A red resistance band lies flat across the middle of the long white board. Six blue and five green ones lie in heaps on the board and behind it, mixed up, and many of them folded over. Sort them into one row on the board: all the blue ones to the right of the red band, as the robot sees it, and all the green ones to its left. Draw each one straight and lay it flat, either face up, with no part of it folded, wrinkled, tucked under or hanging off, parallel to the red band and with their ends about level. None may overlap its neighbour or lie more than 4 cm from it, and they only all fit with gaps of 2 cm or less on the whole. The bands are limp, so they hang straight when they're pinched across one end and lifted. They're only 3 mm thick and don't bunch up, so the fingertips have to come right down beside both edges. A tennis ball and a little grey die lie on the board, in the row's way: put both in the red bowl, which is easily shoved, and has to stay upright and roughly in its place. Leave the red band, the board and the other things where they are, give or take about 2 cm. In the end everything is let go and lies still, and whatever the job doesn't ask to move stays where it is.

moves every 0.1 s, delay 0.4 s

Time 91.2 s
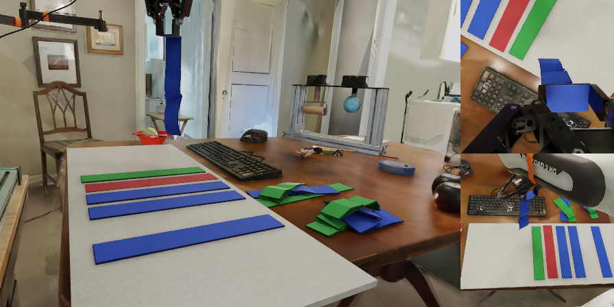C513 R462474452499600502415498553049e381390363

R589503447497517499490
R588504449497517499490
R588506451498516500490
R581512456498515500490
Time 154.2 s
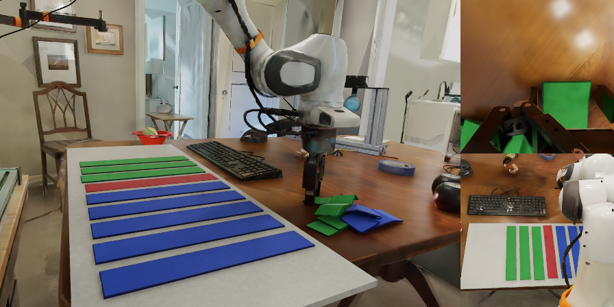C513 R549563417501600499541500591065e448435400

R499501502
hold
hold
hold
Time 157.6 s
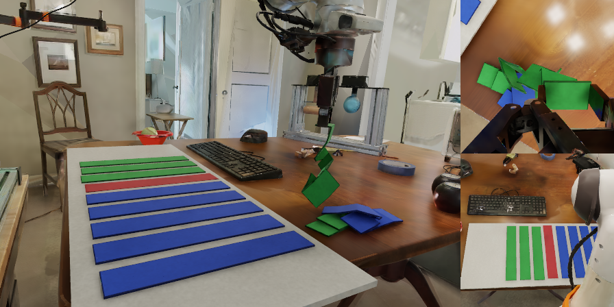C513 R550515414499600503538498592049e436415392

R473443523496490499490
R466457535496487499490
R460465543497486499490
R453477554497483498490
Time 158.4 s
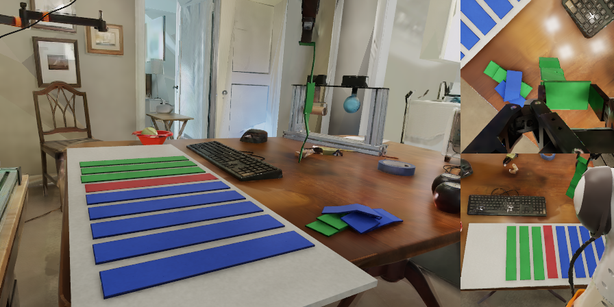C513 R537477428498600502520498598049e423404391

R442499565499479497490
R445500565499480496490
R447500566499480495490
R450502564499480495490
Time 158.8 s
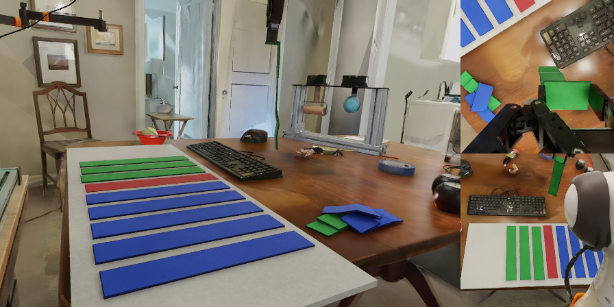C513 R520475452497600501499499600049e416401394

R453504562500481495490
R460511556500483495490
R466518551500485495490
R473527541500487496490
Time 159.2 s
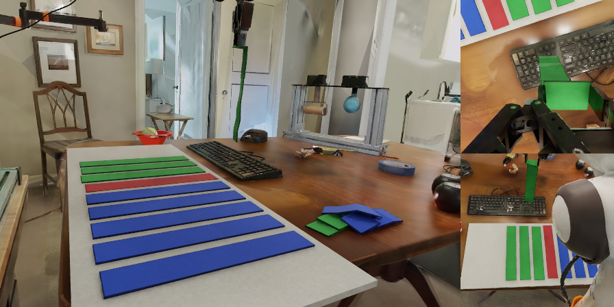C513 R501476475496600500477499597049e411400398

R477533534500489496490
R479537522499491496490
R479538513499493495490
R476537501500496495490
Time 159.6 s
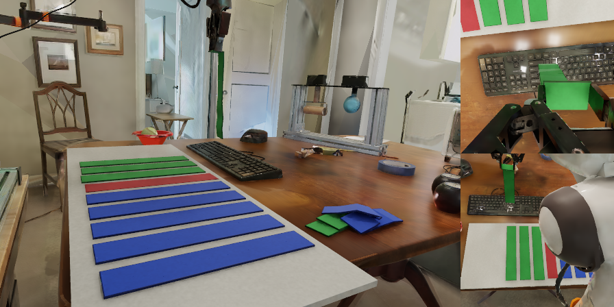C513 R485479494496600500460498592049e408401403

R473536491500498496490
R467530480500499497490
R460524472499500498490
R450518466499501500490
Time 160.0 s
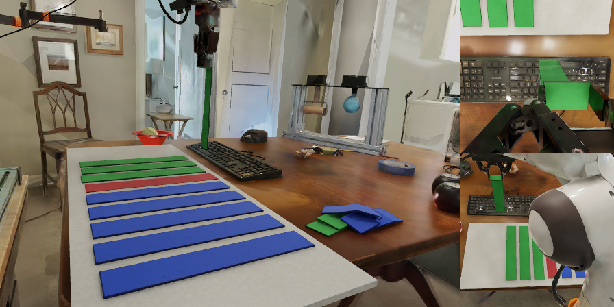C513 R476491502496600499452499587049e408403407

R442513463499502501490
R436513461499503502490
R433515460499503503490
R432520459498503505490
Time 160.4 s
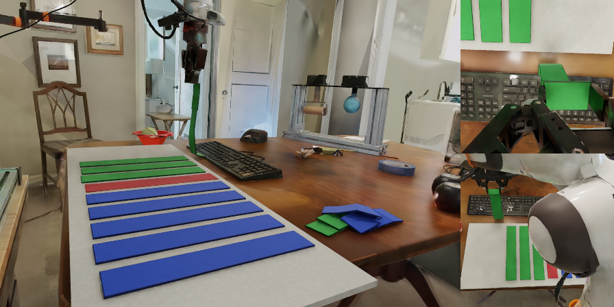C513 R467503499494600497449500586049e405401405

R432525459498503506490
R435532461498504506490
R438537463498504506490
R441542465498504505490
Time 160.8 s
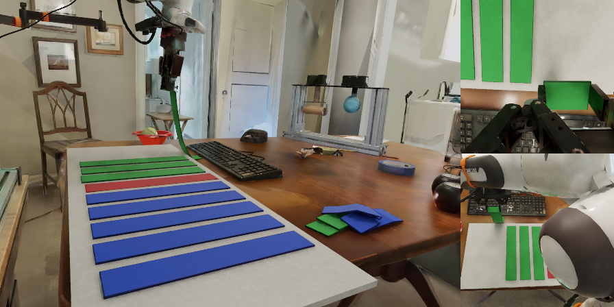C513 R449509489488599492448501585049e399397399

R444545467499503504490
R449546470500503502490
R453545472500503502490
R459544476
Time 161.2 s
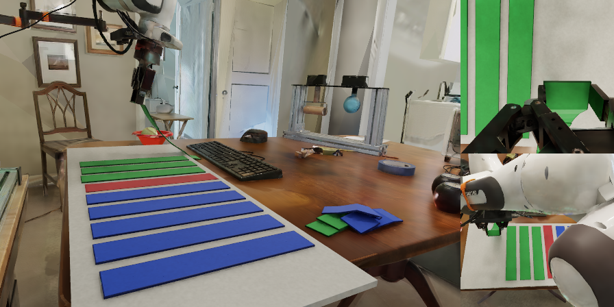C513 R429520478478597487448500585049e395394395

R464543480
R471540484
R475537487
R481531491
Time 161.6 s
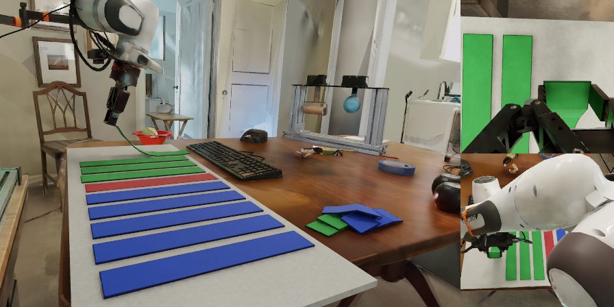C513 R413535469473595484449500586049e394394396

R485526493
R490519496
R494515498
R497510499
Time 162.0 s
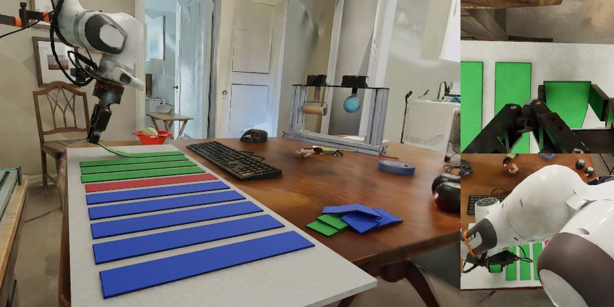C513 R404547464472595484449500586049e394396400

R498507500
R499504500
R499503500
hold
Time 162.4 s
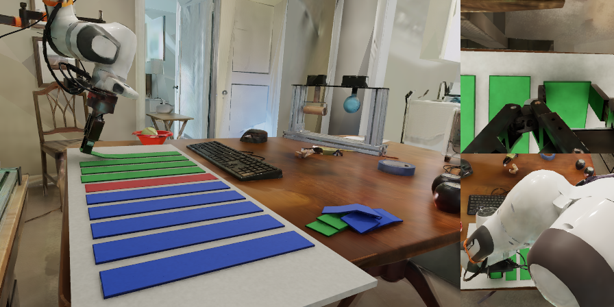C513 R400552462472595484450500586049e395397403

hold
hold
R499501501501501499514
R499500500501500499509
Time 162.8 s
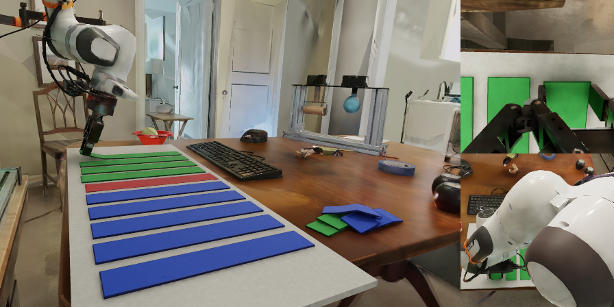C513 R400554462472595484450500587049e395398404

R501499500501500499509
R502499500
R502493499
R502488499500502499500
R508477497499504498500
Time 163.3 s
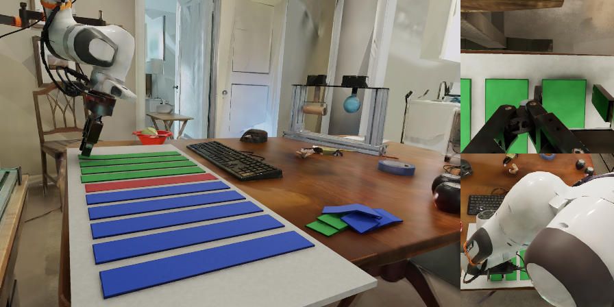C513 R399554462472595485450499587058e395398404

R513468493498505497500
R529463484497508496508
R544461475496510495508
R564470464495512493506
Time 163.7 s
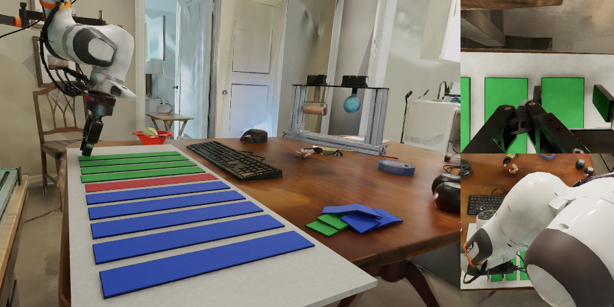C513 R400554462473595486450499587058e394397404

R578479456494514492500
R587488451494515492500
R590493450494516493500
R590495452494516493500
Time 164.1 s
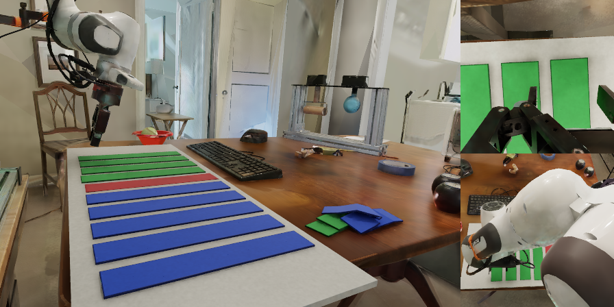C513 R409546461475596488457500590066e393395397

R592495456494515492500
R594496459495515492500
R595499460495515492500
R597502460494515493500
